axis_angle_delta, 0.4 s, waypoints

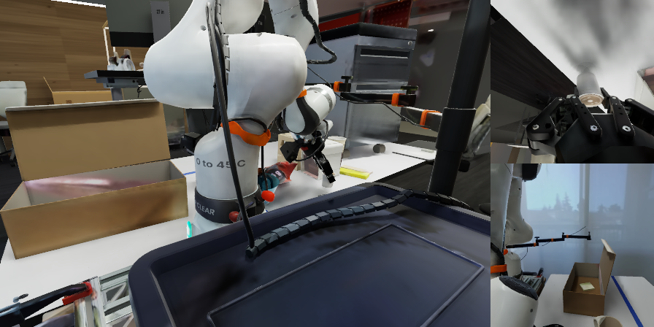R 156 -507 56, -27 -43 -86, 83 -56 2, 43. Camera -372 213 376, 79 -54 -31, -56 -83 0

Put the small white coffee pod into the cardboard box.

position: -0.1 1.7 2.7; rotation: 0.39 0.89 -0.22 1.1; gripper: 4.2
